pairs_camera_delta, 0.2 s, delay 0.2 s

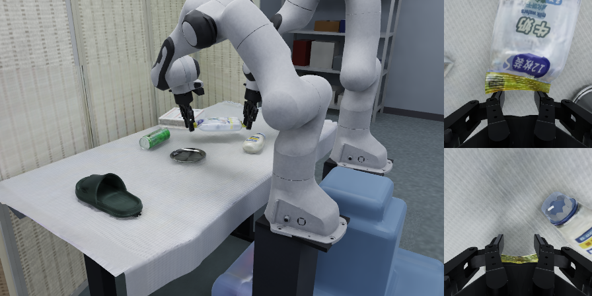R 110 -104 1615, -19 93 32, 21 35 -91, 45. L -138 -94 1574, 15 89 43, 38 35 -86, 45. Camera 573, 0 -93 -37

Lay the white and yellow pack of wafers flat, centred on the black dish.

R: position x=-4 y=-8 z=-11 rotation rx=+0.5 ry=-0.1 rz=+1.5 grip=-1 | L: position x=+12 y=-4 z=-1 rotation rx=+0.5 ry=+0.8 rz=-2.1
